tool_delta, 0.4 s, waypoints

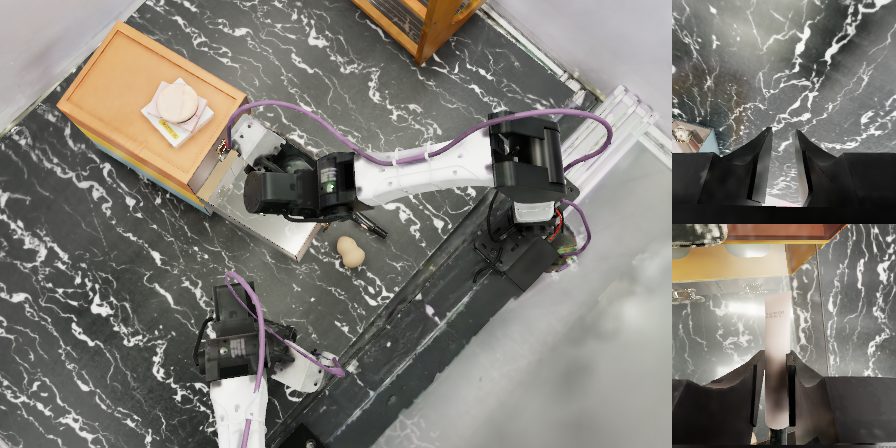R -83 1152 341, -44 67 60, 62 -26 74, 22. L -139 1174 72, 11 98 14, -31 16 -94, 22. Camera 1264, 0 98 20, 100 0 0

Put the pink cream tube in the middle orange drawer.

R504492505500506501493 L500500500500500500499
